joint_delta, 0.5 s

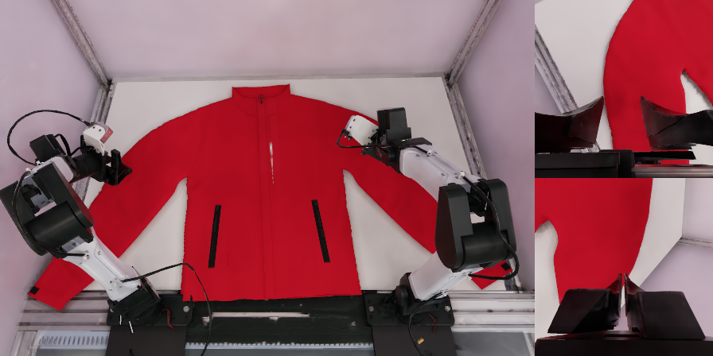R joints 8 92 56 -16 8 -54, 396 -303 96, 62 -6 -78, 66 -48 57, 0. L joints 35 105 61 -16 49 51, 383 444 67, 71 -43 -55, -50 -86 2, 67. Camera -170 -1 954, 49 3 -87, 0 -100 -3

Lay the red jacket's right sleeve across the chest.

R406491515522325544522 L500500500500500500501
